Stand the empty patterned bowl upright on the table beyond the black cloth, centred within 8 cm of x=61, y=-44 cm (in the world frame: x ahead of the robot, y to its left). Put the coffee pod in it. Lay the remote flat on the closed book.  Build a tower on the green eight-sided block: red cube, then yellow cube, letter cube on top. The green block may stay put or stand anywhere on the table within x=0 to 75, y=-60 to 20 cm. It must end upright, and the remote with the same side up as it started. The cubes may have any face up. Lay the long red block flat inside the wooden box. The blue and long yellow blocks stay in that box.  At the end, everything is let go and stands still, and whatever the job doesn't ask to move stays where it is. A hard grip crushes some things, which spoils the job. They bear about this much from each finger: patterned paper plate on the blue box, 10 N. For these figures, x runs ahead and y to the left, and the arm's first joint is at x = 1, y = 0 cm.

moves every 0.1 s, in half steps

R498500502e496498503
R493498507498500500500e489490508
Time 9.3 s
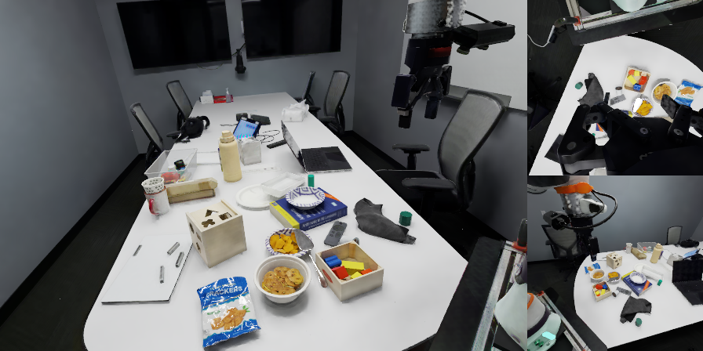C525 R577545392501600501415501447088e641474290

R486498516496500501500e474478516
R476496528492500503500e456464529
R465496544491500506500e436450545
R455498562487500508500e417438562
R448502577485500508500e400430583
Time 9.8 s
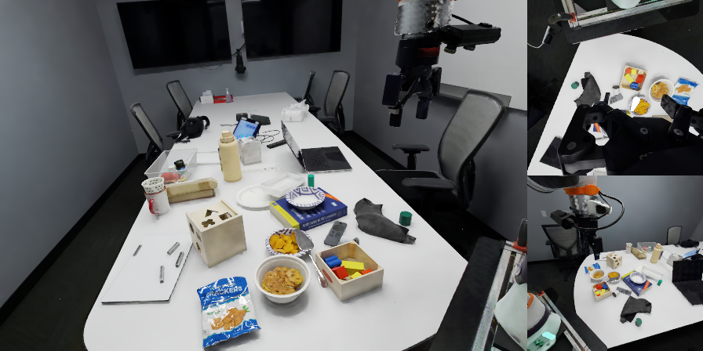C525 R573546396499600496414497448088e635469296

R440510593482498511500e387428605
R432522606480498513500e381430629
R426534621478498516500e379436651
R422550634477500518500e383448675
R422564644475500522500e390464694
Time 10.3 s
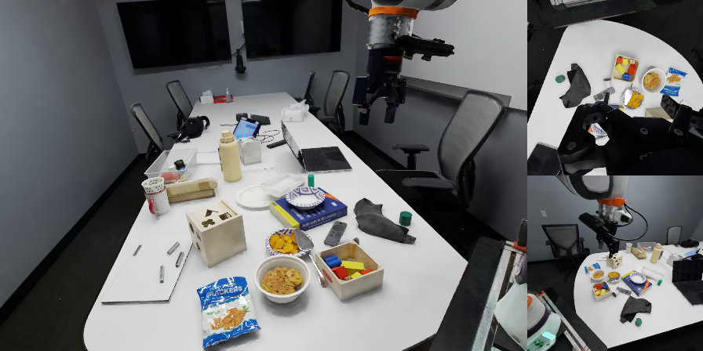C525 R562551413490598485415483450088e617459316

R422580655476502528500e402484710
R425596662477504532500e417504722
R432610665477506536500e434528728
R438622668478510540500e450550731
R448632668480512542500e470572728
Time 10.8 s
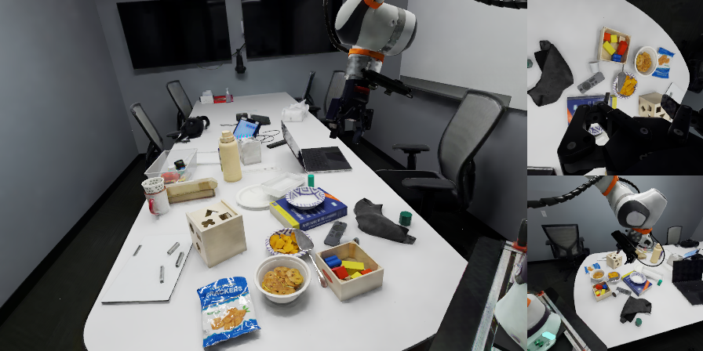C525 R551570438470591472418460459088e605460351

R456640667483516545500e491592720
R464644664487520547500e514610709
R471646657490524548500e529624690
R479644647492526548500e540634672
R488640638496528547500e549640650
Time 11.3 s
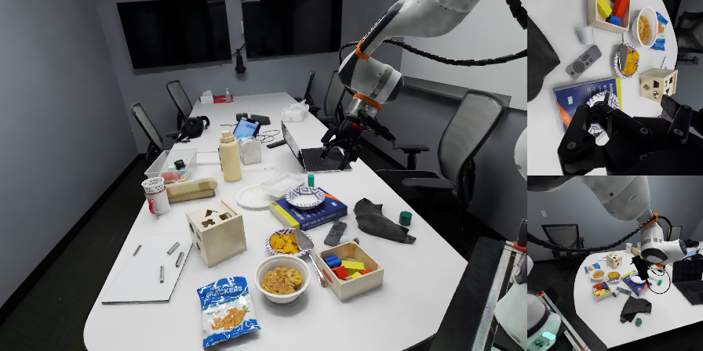C525 R548598463443576470427436475088e607478385

R497634630497530545500e555642629
R503626619499532541500e560640608
R509614608500532536500e559634588
R512602597503532534500e556624568
R514586585505530530500e549610553
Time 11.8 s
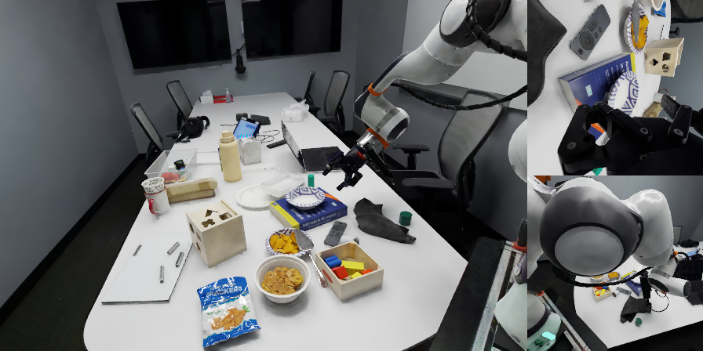C525 R551622479423561481440421490088e616501403

R514570571504526524500e541594538
R510552559505520517500e533574527
R503532546504514513500e521552517
R498514535506510509500e512530510
R496502527505506505500
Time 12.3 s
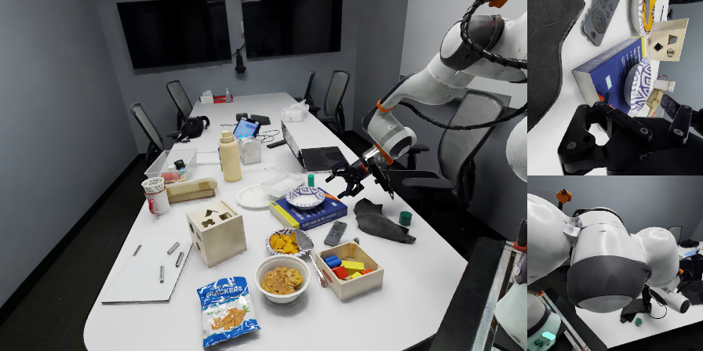C525 R554632485416554489446416496088e621512408

R495494521505504503500
R497492517504504501500
R498494514
R498496511
R499498508
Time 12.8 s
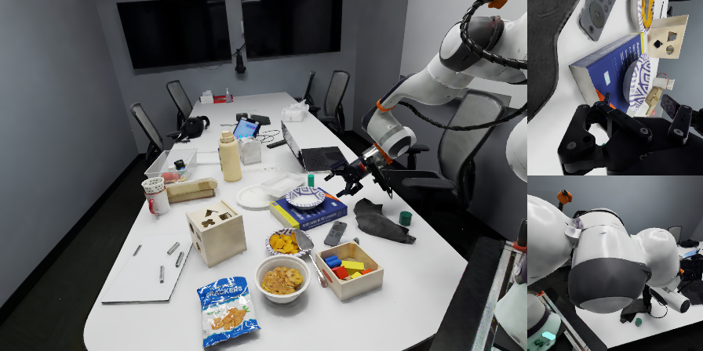C525 R553631487416553491447415496088e621513408

R499500506
hold
hold
hold
hold
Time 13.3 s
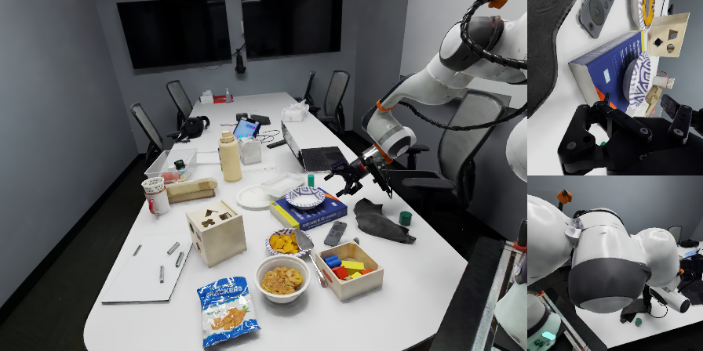C525 R553631488416553492447415496088e621513408

R489508498500500502460
R480514499500500500460
R473518498500500500460
R473520498500500500460
R476518500500500500466
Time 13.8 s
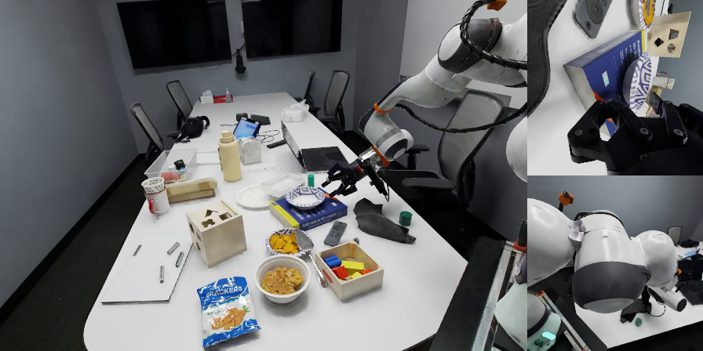C525 R550633487415553492448415496049e620514409

R480516503500500500476
R481516505500498500487
R483514505
R483514505
R486512502
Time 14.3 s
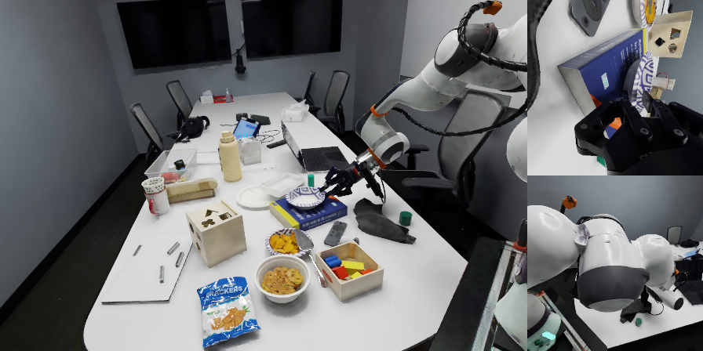C525 R547635487415552492448415495031e619517409

R492508503
R494506503
R496504503
R498504502
R498504502
R498504502
R498504500
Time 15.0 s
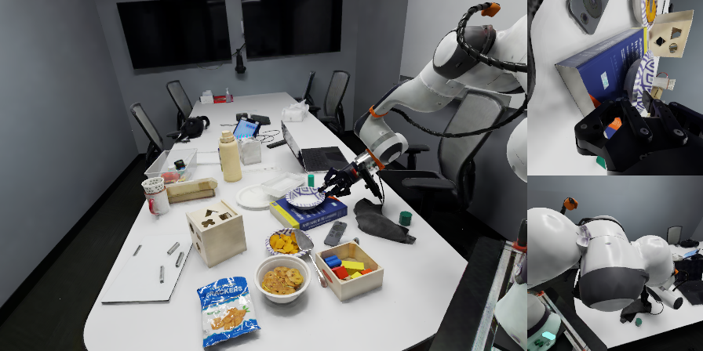C525 R546636488415552492448415495031e619517410

hold
hold
R504502499
R504502499
hold
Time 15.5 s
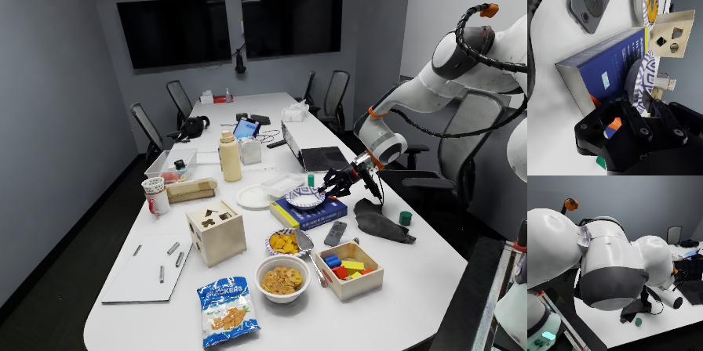C525 R546636488415552491448415495031e618518410

hold
hold
hold
R500498498500500498484
R500498500500500498484
R502498500500500498486
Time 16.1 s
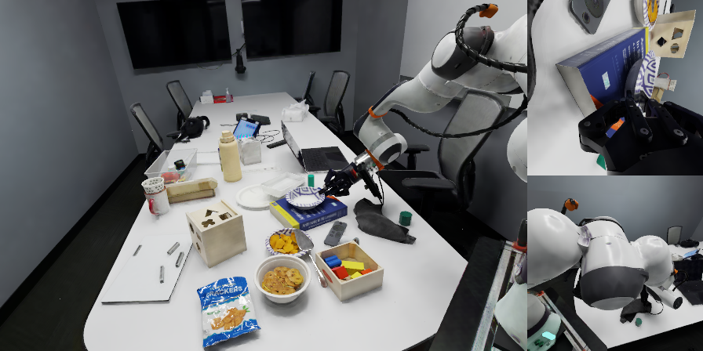C525 R546636488415553491448415495016e618518410

hold
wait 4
R500496498
R500496498
R500496498
R495502497
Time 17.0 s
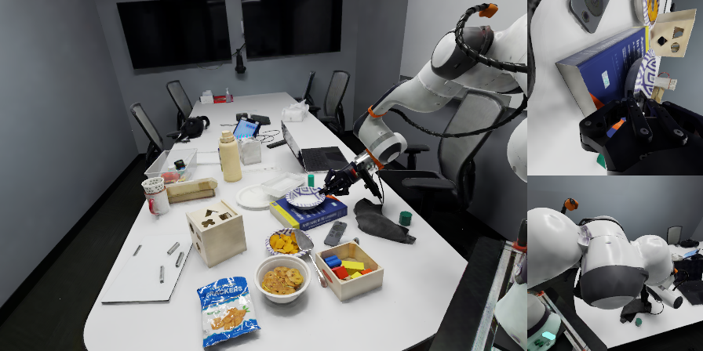C525 R546636488416553492447415495014e618517410

R493508495
R489512494
R487516494
R487520494
R487524494
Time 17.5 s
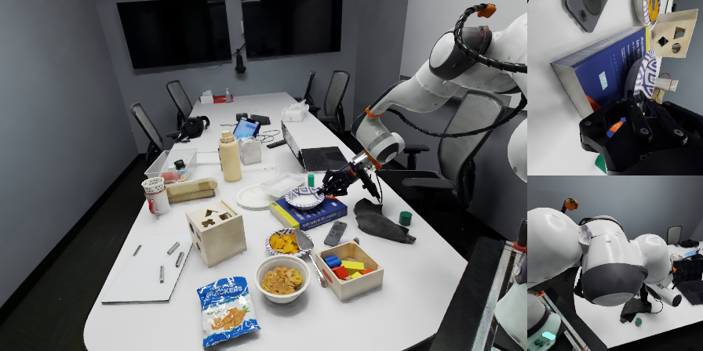C525 R544637488416554491446416494014e617518410

R491522495
R493520497
R496516499
R498514500
R498512500
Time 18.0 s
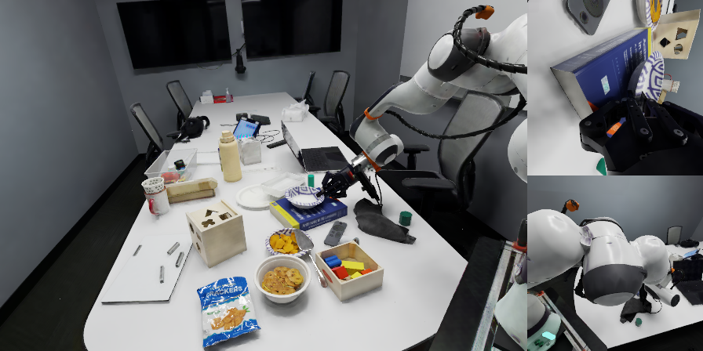C525 R543639487416554491446416495014e616518410

R498508502
R497502507
R497498507
R497496507
R496496503
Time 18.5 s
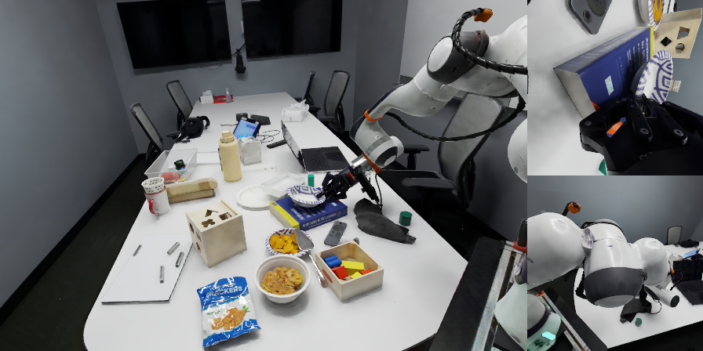C525 R543640487416554491446416495014e616520410

R496496501
R498496498
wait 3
R494488499
R488476498
R486464498500504500500
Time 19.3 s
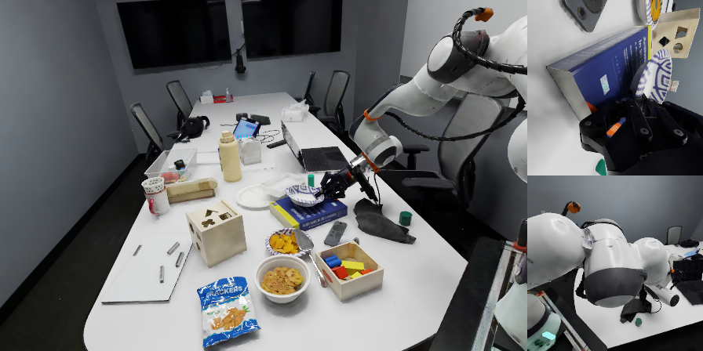C525 R542638487416553491447415495014e616519410

R490456500
R524456510499510494500
R556460521498514490500
R566466520496514488500
R580478521494514489500
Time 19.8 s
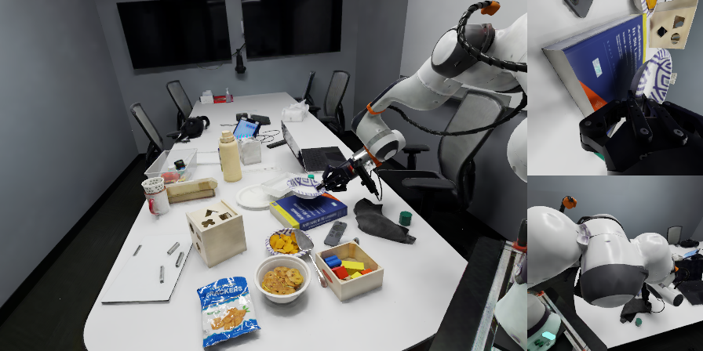C525 R546633493416554497447416496014e618517409

R587490522492512489500
R591498524492512487500
R592500530492512487500
R591500534492512489500
R587500537492510489500
